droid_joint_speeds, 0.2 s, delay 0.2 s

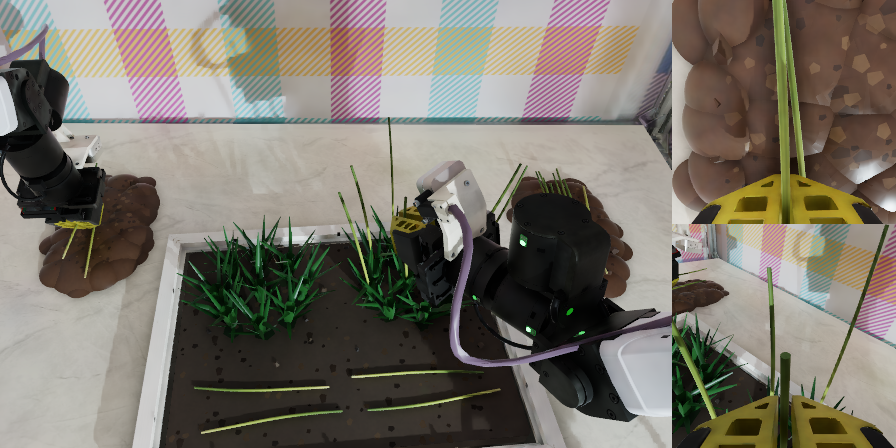R joints 28 88 31 46 -10 -10, 369 -79 157, 78 60 -20, 63 -76 15, 5. L joints 5 130 107 -53 0 2, 493 345 33, 21 1 -98, 5 -100 0, 3. Camera -30 -1 585, 68 -1 -73, -1 -100 0

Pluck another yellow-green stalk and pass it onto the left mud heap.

[0.00, 0.00, -0.01, 0.01, 0.00, 0.00, 1.00, 0.01, 0.02, 0.05, -0.04, -0.03, 0.01, 0.79]
